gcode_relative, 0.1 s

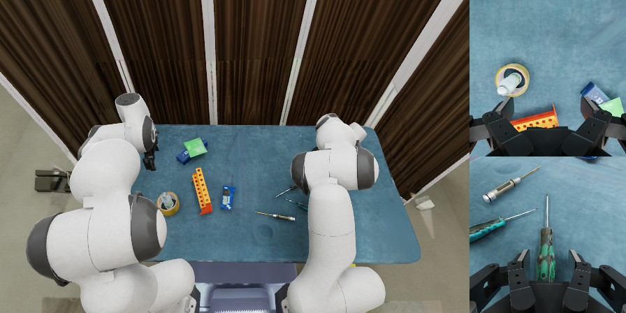R 506 -294 34, -35 62 -70, 87 50 0, 50. L 479 335 232, 0 0 -100, 100 5 0, 85. Camera -91 20 1133, 55 0 -84, 1 -100 1

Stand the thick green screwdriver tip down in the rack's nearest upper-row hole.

T1 G91 G1 X-0.8 Y1.2 Z-1.1 A0.0 B0.0 C0.0 S50.1
T2 G91 G1 X0.0 Y0.0 Z0.0 A0.0 B0.0 C0.0 S84.7
